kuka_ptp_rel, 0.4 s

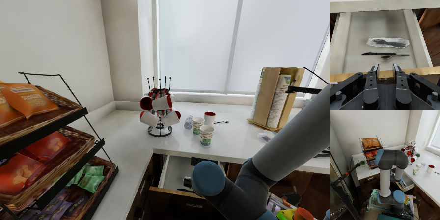R joints -179 -81 150 -177 -121 59, 368 13 9, 27 -52 -81, -89 -46 1, 29. Camera 203 411 504, 64 -69 -34, -74 -68 0

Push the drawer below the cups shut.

PTP_REL {A1 -0.24, A2 0.24, A3 0.08, A4 -0.48, A5 0.12, A6 0.00}
GRIP(29.2)
